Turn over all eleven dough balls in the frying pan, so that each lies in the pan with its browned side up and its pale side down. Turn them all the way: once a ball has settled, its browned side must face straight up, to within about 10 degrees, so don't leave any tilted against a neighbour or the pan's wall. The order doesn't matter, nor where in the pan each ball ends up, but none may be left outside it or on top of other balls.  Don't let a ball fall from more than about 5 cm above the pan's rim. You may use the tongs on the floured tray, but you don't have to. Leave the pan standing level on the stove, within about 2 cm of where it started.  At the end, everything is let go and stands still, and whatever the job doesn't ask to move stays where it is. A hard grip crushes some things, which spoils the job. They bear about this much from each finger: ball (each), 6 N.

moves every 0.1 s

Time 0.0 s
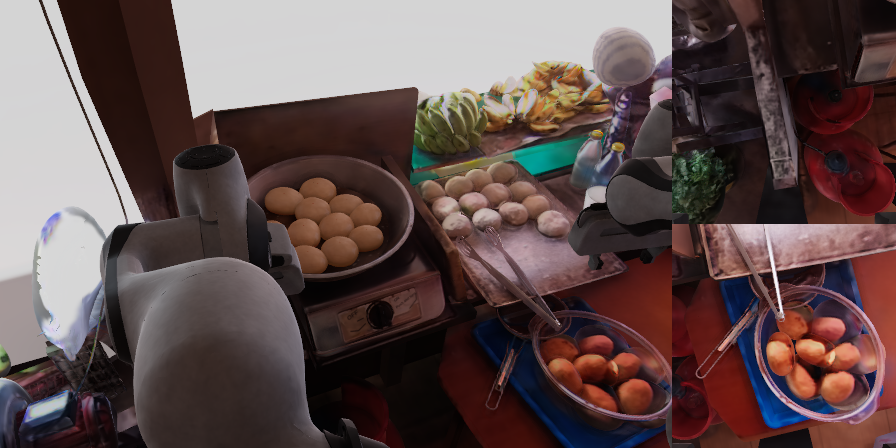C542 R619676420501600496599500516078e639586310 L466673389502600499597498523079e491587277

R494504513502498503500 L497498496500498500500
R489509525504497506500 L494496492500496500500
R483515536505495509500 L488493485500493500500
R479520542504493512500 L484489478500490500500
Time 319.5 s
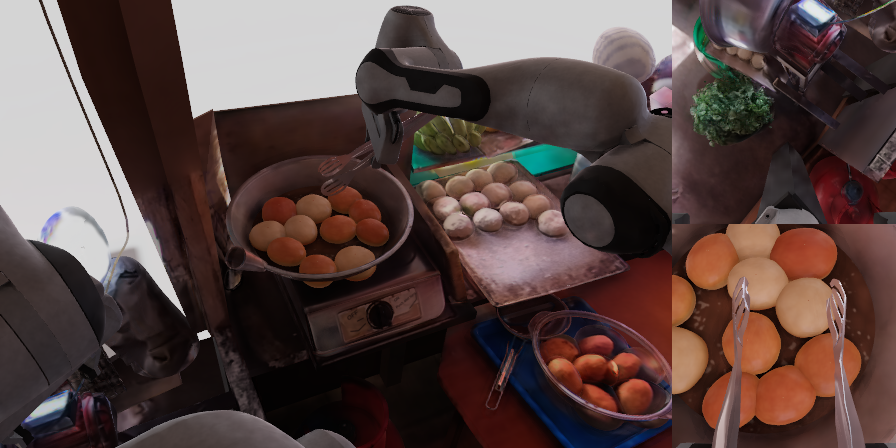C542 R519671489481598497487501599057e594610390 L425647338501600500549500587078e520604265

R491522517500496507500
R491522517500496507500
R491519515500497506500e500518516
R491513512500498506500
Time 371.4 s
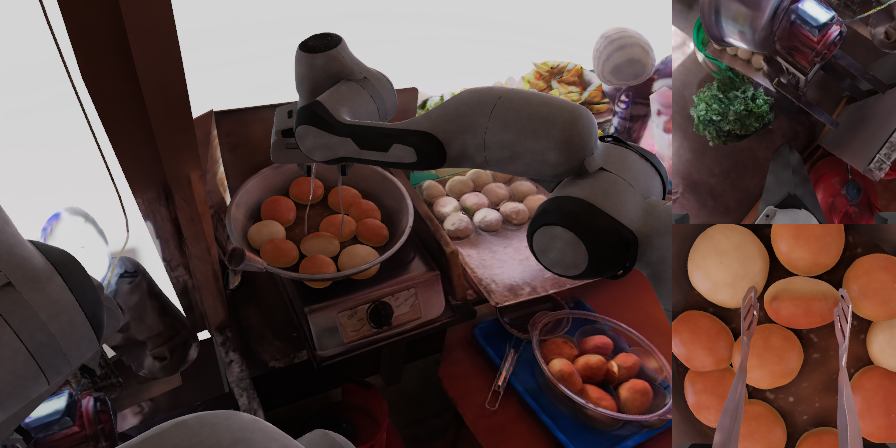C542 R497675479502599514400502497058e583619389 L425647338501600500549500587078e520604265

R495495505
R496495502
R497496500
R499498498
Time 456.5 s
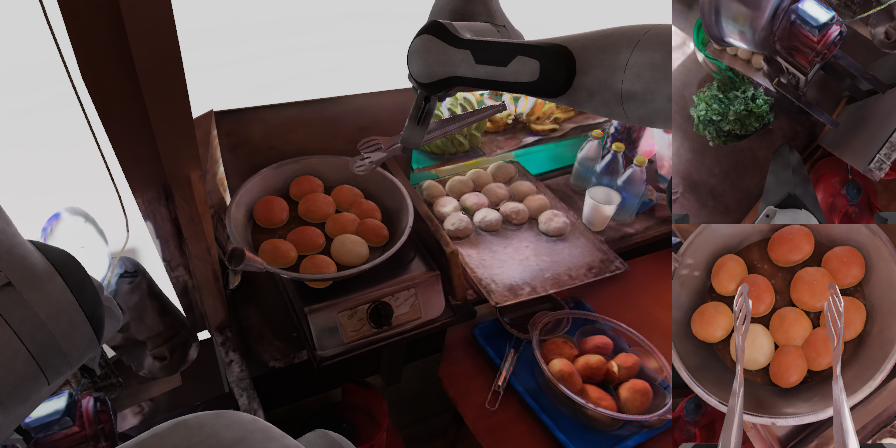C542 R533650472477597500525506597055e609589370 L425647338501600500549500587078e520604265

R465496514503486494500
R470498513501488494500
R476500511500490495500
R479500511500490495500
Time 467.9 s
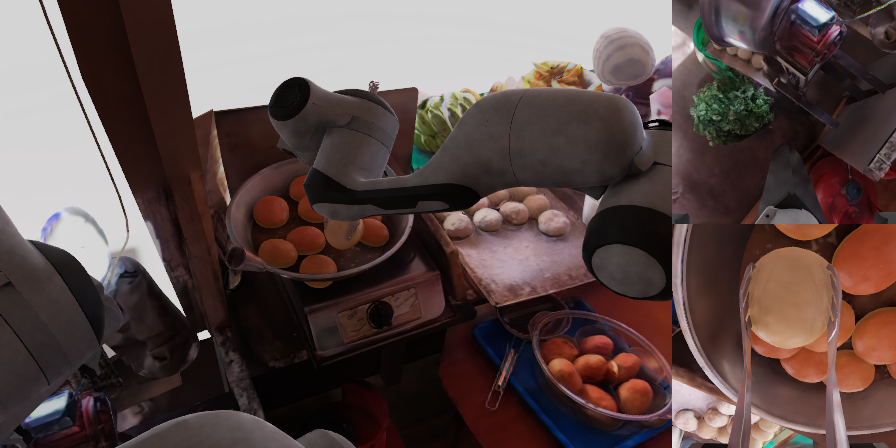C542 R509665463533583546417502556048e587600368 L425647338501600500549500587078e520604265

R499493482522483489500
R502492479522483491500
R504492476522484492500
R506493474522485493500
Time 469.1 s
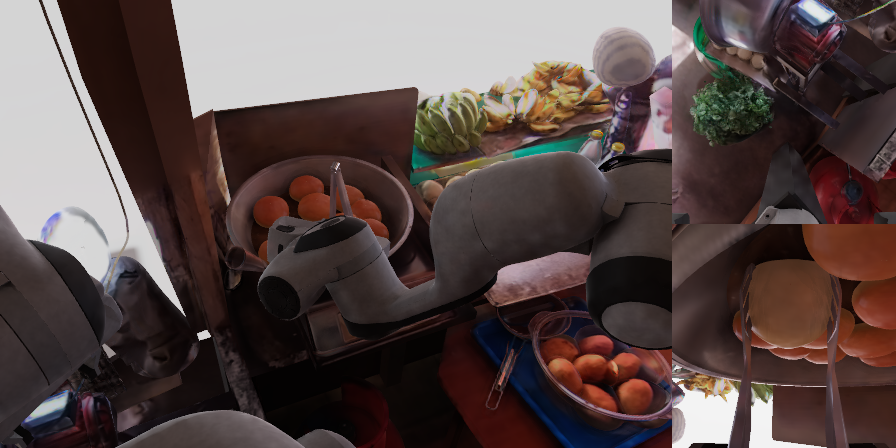C542 R505681448531535588405502532048e581601356 L425647338501600500549500587078e520604265

R498515487520498495500
R498513488517498496500
R500509494512498498514
R501503499508498499508
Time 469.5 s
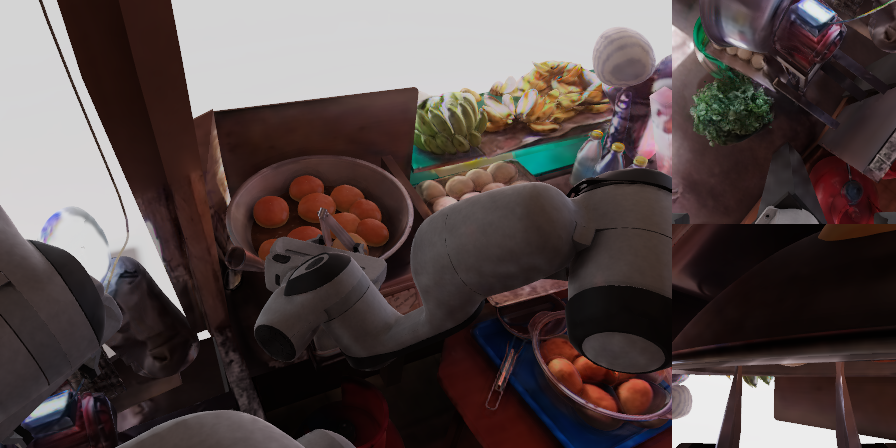C542 R504687444533521592406503533060e575606353 L425647338501600500549500587078e520604265

R501496502507498500500
R500491502506498501495
R498489501506498501500
R498490500506498501500
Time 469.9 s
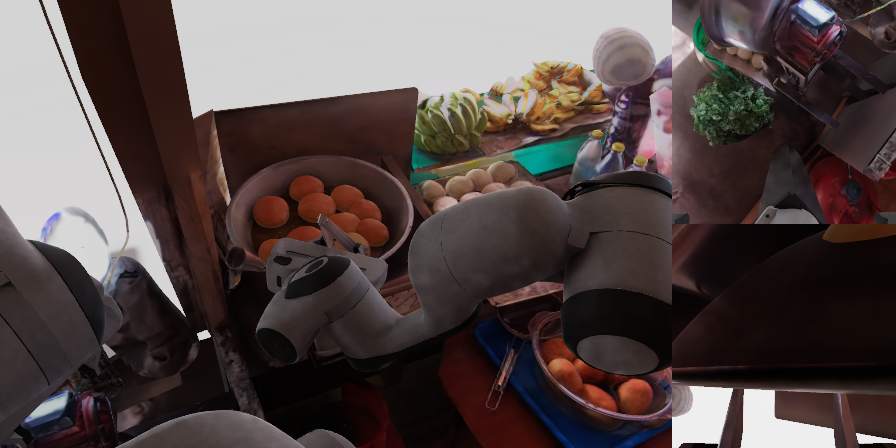C542 R504687445533519593406502533057e574607353 L425647338501600500549500587078e520604265

R499492499505498501500
R500495498503499501500e503497501
R501498498
R502500499
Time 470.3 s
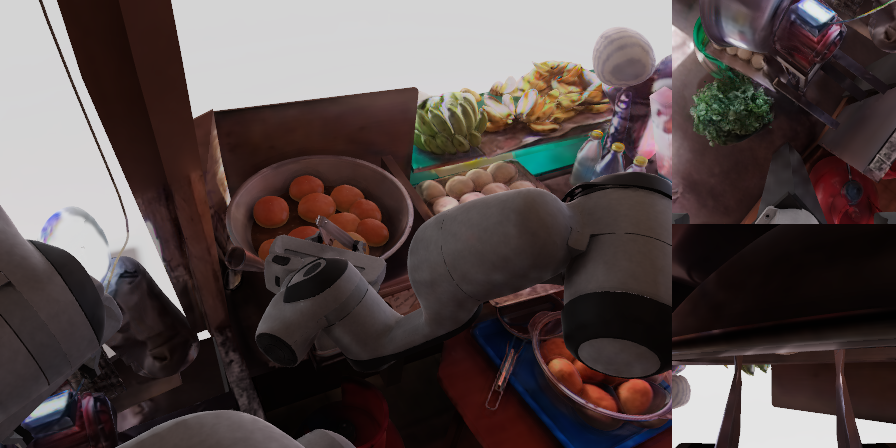C542 R504685445531515594405500532058e574606353 L425647338501600500549500587078e520604265

R503501499
R504485504493500502500
R506469508488500504500
R508451514480500506500
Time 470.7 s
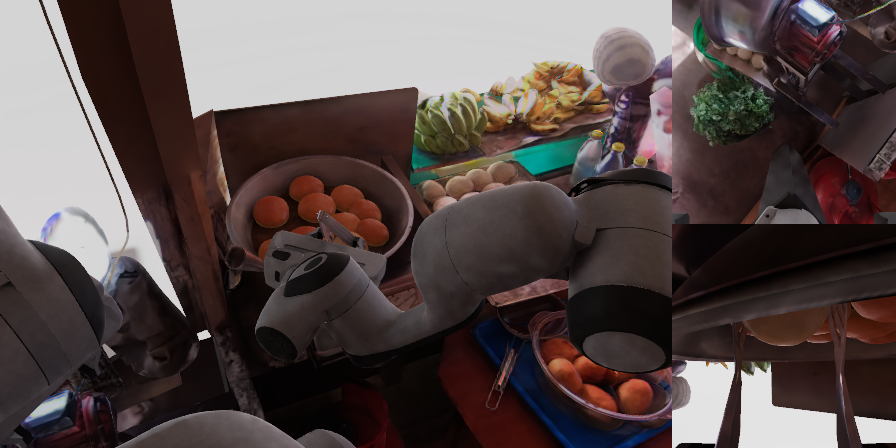C542 R504682446531518593405499532058e577604354 L425647338501600500549500587078e520604265

R509440517473499507500
R511439518469499509500
R511442518468499510500
R509462518469499510500
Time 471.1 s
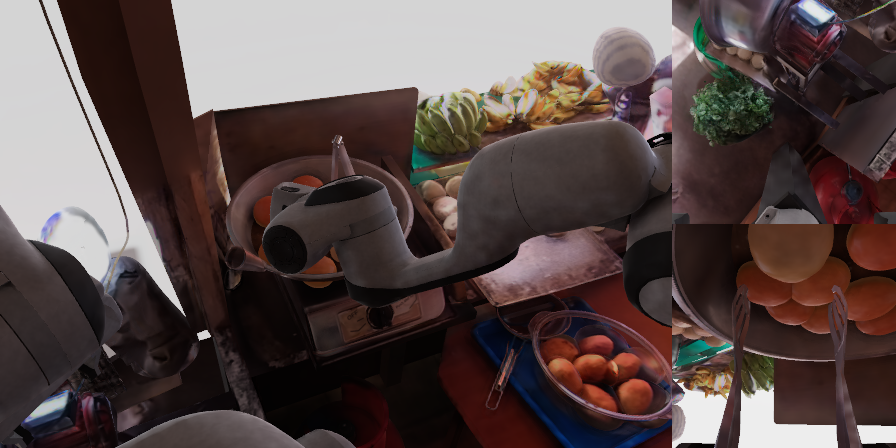C542 R508663452530544585406500533058e589595357 L425647338501600500549500587078e520604265

R506480519470498510500
R503495521471498510500
R501502523471498509500
R499504524472498510500
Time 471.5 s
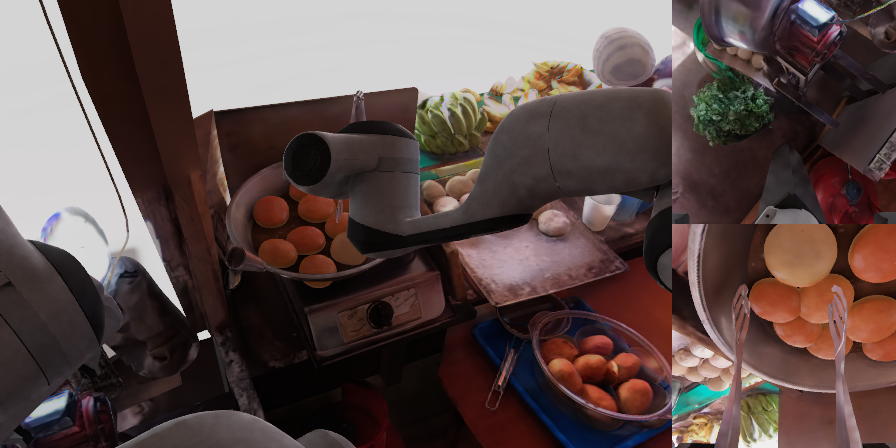C542 R512661458525568568406501534058e595592361 L425647338501600500549500587078e520604265

R498502525472498510500
R496503526473497511500
R494504528473497511500
R493507529474497512500
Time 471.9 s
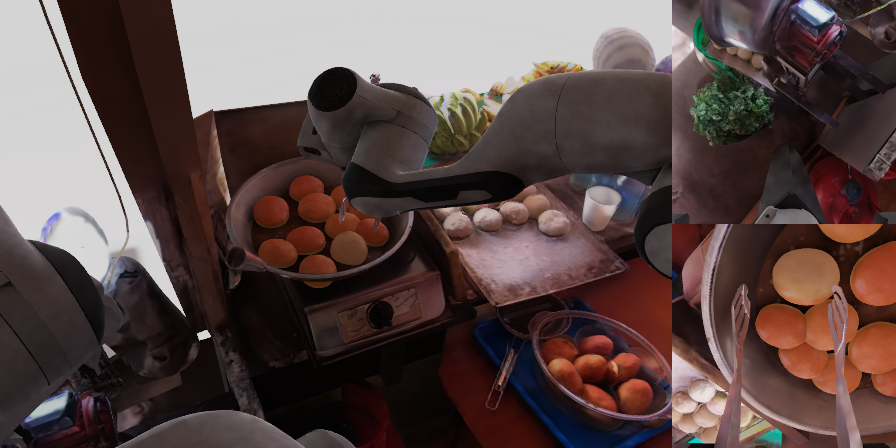C542 R515661464518587547406502533058e597593366 L425647338501600500549500587078e520604265

R493509530474498511500
R494513529473498511500
R493516528473498511500
R492521527473498512500
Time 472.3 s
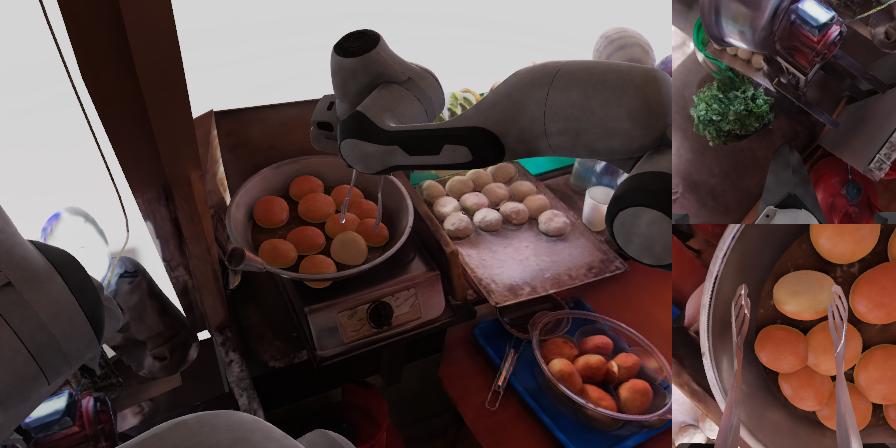C542 R518666471511597521406503534058e595598375 L425647338501600500549500587078e520604265

R491523526474498512500
R489518521481497510500
R488516519484497509500
R487514515485497509500
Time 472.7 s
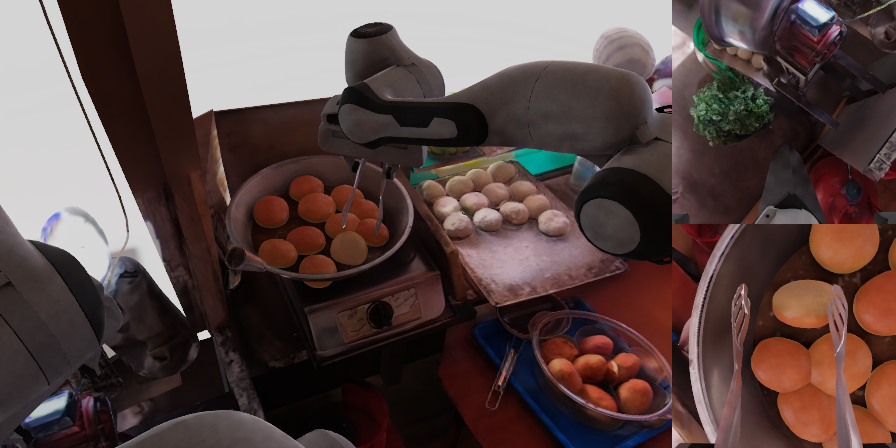C542 R519673476505600502406504534058e593605384 L425647338501600500549500587078e520604265

R487512513485497509500
R488509513487498509500
R489507513490498509500
R489506512491498509500
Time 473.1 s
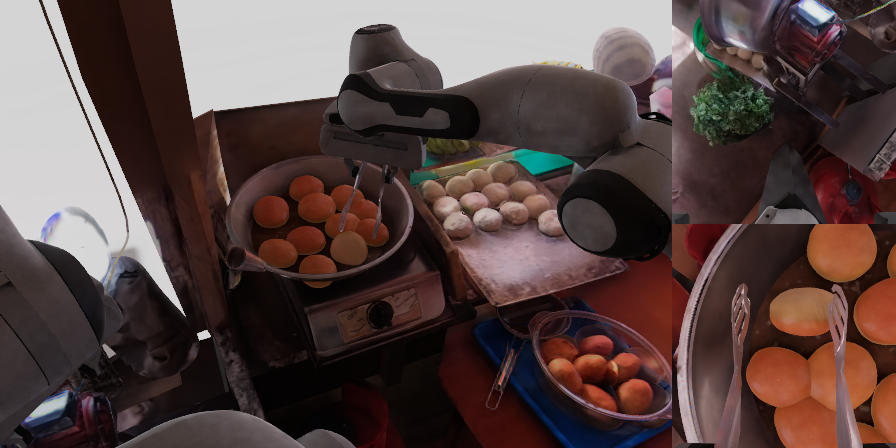C542 R519677478502599490406505534058e592610390 L425647338501600500549500587078e520604265

R489505509492497508500
R489505508493497508500
R489505508493498508500
R490504508494498508500
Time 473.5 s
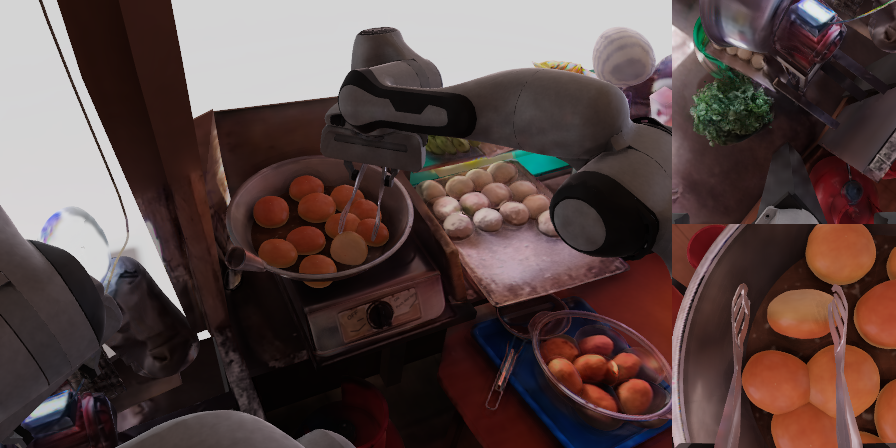C542 R519680479500599484406505533058e592614393 L425647338501600500549500587078e520604265

R490501508495498507500
R490499507496498507500
R490497506497498507500
R490496505498497507500
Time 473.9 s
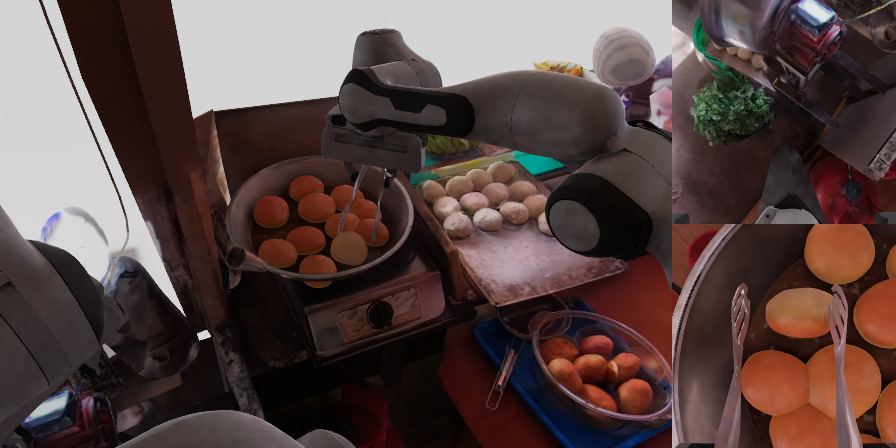C542 R519681480499598482406505533058e592616394 L425647338501600500549500587078e520604265

R490495504498497506500
R491495504498498506500
R493497505499498505500
R495499504499499503500
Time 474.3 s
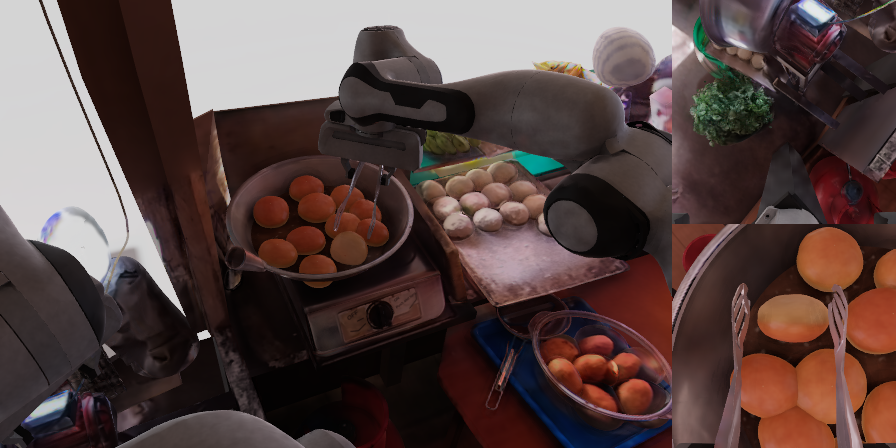C542 R517680480495598481405501531058e591617395 L425647338501600500549500587078e520604265

R497501503
R498501501
hold
hold
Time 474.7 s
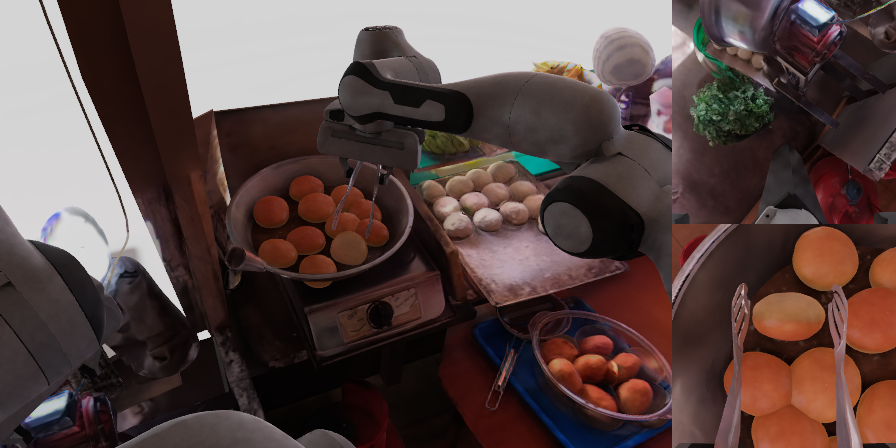C542 R516680481494598480405500531058e591618396 L425647338501600500549500587078e520604265

R501499498
R501499499
R501499499
R501499499
R501499499
R501499499
R501499499
R501499499
R501499499
R501499499
R501499499
R501499499
R501499499
R503503504498500501500
R504506510495500502500
R502516507495500502500
